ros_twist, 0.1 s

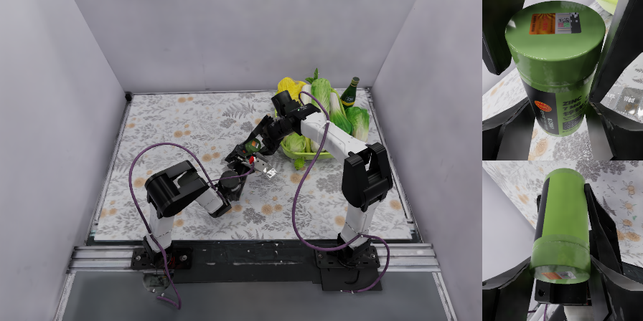R 330 -1 170, 15 63 -76, -50 -62 -61, 49. L 353 27 117, 95 -31 6, -23 -79 -57, 49. Camera -197 11 943, 52 3 -85, 0 -100 -3

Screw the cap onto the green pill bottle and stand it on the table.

right_twist: {linear: {x: 0.004, y: -0.003, z: 0.000}, angular: {x: -0.03, y: -0.02, z: 0.01}}
right_gripper: {position: 0.070}
left_twist: {linear: {x: 0.000, y: 0.005, z: -0.004}, angular: {x: 0.00, y: 0.00, z: 0.00}}
left_gripper: {position: 0.006}
